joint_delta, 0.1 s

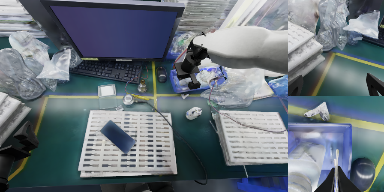R joints -56 -69 90 94 48 42 46, 484 -410 83, 0 1 -100, 16 99 1, 5. L joints -31 4 3 -126 5 27 0, 444 251 195, 93 0 -37, 0 -100 -1, 89. Torso joints -240. Base. Camera 264 -91 597, 34 -19 -92, -36 -93 6

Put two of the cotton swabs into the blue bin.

R504501501498502494496495 B500500500
